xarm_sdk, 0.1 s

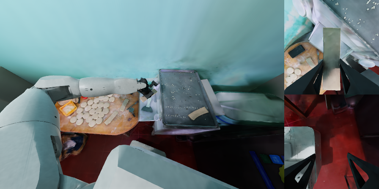R 43 -382 -237, 35 0 -94, 0 -100 0, 89. L 511 152 310, 27 -18 -94, -53 -85 1, 41. Base. Head 18 58. Camera 141 73 925, 50 18 -85, 33 -94 -1
right.set_servo_cartesian([42.7, -381.6, -237.4, 180.0, -20.4, -0.2])
right.set_gripper_position(841)
left.set_servo_cartesian([511.2, 151.9, 309.7, 179.5, -19.2, -32.0])
left.set_gripper_position(391)
base.move(0.0, 0.0, 0.0)
head.move(18.0, 58.3)

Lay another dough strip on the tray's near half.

right.set_servo_cartesian([42.6, -381.5, -237.5, 180.0, -20.4, -0.2])
left.set_servo_cartesian([518.5, 128.3, 309.6, 179.9, -18.4, -32.8])
left.set_gripper_position(380)
